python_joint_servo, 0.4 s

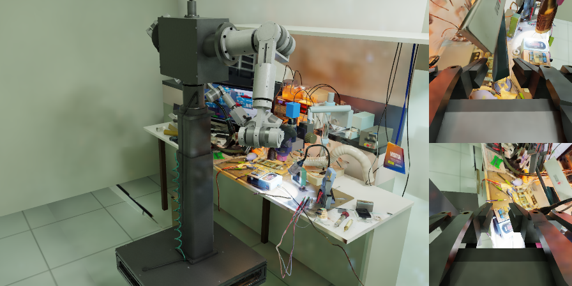R joints 69 -88 -102 -111 30 48 -69, 297 -123 228, 39 59 -71, 92 -15 37, 29. L joints 48 63 -2 -87 -16 21 -40, 520 77 188, 24 -65 -72, -94 -35 0, 44. Torso joints 176. Base. Camera -896 -1446 907, 56 76 -34, 81 -59 0
right.servo_j([1.205, -1.539, -1.787, -1.946, 0.520, 0.835, -1.207])
right.gripper.move(0.029)
left.servo_j([0.846, 1.092, -0.042, -1.525, -0.286, 0.366, -0.696])
left.gripper.move(0.044)
torso.move(0.176)
base.move(0.000, 0.000, 0.000)

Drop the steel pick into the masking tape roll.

right.gripper.move(0.030)
left.servo_j([0.851, 1.098, -0.045, -1.520, -0.276, 0.366, -0.696])
left.gripper.move(0.035)
